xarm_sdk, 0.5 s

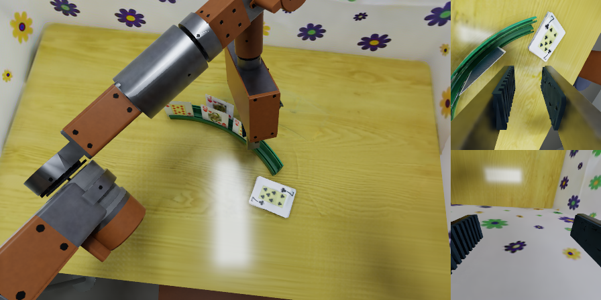R 381 -362 429, 29 1 -96, 96 1 29, 88. L 475 12 123, -40 -8 -91, -89 -21 41, 24. Camera 282 67 664, 29 -1 -96, -1 -100 1
right.set_servo_cartesian([381.4, -362.5, 428.8, 163.1, -0.6, 90.8])
right.set_gripper_position(850)
left.set_servo_cartesian([474.7, 12.5, 123.0, 155.9, 0.5, -77.1])
left.set_gripper_position(236)

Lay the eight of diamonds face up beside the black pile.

right.set_servo_cartesian([381.4, -362.5, 428.8, 163.1, -0.5, 90.9])
left.set_servo_cartesian([487.3, 13.7, 121.0, 160.6, 0.5, -87.8])
left.set_gripper_position(232)
